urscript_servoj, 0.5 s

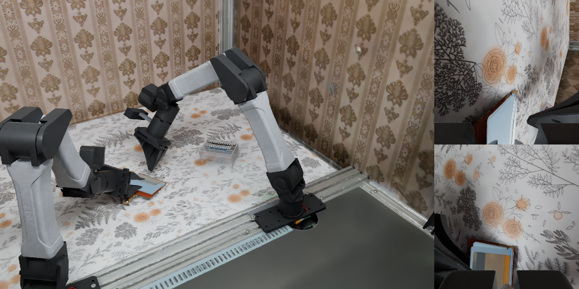R joints 27 121 87 -40 -32 -2, 325 -37 37, -3 59 -81, 55 -67 -50, 0. L joints -34 103 32 37 14 -81, 285 14 26, 54 -65 -54, 35 -42 84, 21. Camera -630 252 762, 74 -39 -55, -47 -88 0
servoj([0.4775, 2.1035, 1.5249, -0.7006, -0.5630, -0.0304]) # right
rq_move(255) # right
servoj([-0.5953, 1.7921, 0.5500, 0.6509, 0.2386, -1.4163]) # left
rq_move(183) # left

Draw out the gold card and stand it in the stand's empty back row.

servoj([-0.5955, 1.8032, 0.5430, 0.6411, 0.2360, -1.4112]) # left
rq_move(198) # left
